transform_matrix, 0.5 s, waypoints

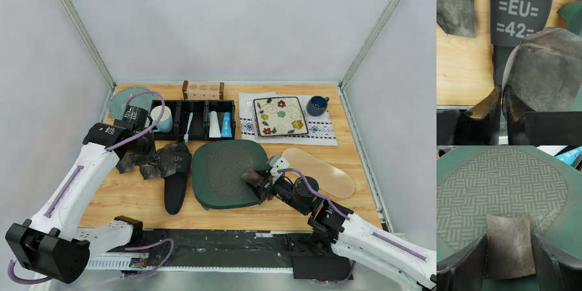R 183 -88 152, 64 74 -23, 75 -66 -2, 45. L 223 235 187, 39 -7 -92, 17 -97 15, 6. Camera -112 13 856, 51 2 -86, 2 -100 -1
right matrix: 0.163 0.754 0.637 0.183 0.160 -0.657 0.737 -0.088 0.974 -0.018 -0.227 0.152; gripper: 0.045
left matrix: 0.904 0.168 0.393 0.223 0.214 -0.974 -0.074 0.235 0.370 0.151 -0.917 0.187; gripper: 0.006

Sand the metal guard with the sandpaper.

right matrix: 0.060 0.745 0.665 0.190 0.168 -0.664 0.729 -0.090 0.984 0.068 -0.165 0.142; gripper: 0.000
left matrix: 0.956 0.061 0.287 0.206 0.040 -0.996 0.078 0.277 0.291 -0.063 -0.955 0.180; gripper: 0.000
